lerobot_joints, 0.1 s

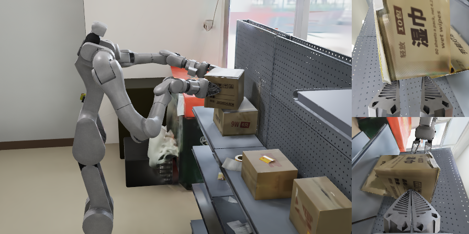R joints -46 -19 -58 -123 -76 -34 47, 460 166 277, 82 51 -25, 21 14 97, 0. L joints 59 72 7 -73 26 -46 -9, 542 389 280, 82 -50 -26, -19 20 -96, 80. Base. Camera -42 -1848 875, 12 93 -34, 99 -13 0
{"right_j1.pos": -46.2, "right_j2.pos": -19.0, "right_j3.pos": -58.0, "right_j4.pos": -122.9, "right_j5.pos": -76.1, "right_j6.pos": -34.3, "right_j7.pos": 46.8, "right_grip.pos": 0, "left_j1.pos": 59.1, "left_j2.pos": 71.7, "left_j3.pos": 7.3, "left_j4.pos": -72.9, "left_j5.pos": 25.9, "left_j6.pos": -46.1, "left_j7.pos": -8.9, "left_grip.pos": 66, "forward.pos": 0.0, "left.pos": 0.0, "turn_left.pos": 0.0}

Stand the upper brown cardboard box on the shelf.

{"right_j1.pos": -45.0, "right_j2.pos": -18.9, "right_j3.pos": -57.4, "right_j4.pos": -125.3, "right_j5.pos": -76.6, "right_j6.pos": -34.6, "right_j7.pos": 50.6, "right_grip.pos": 0, "left_j1.pos": 61.1, "left_j2.pos": 72.3, "left_j3.pos": 3.1, "left_j4.pos": -75.6, "left_j5.pos": 23.2, "left_j6.pos": -45.2, "left_j7.pos": -13.4, "left_grip.pos": 66, "forward.pos": 0.0, "left.pos": 0.0, "turn_left.pos": 0.0}
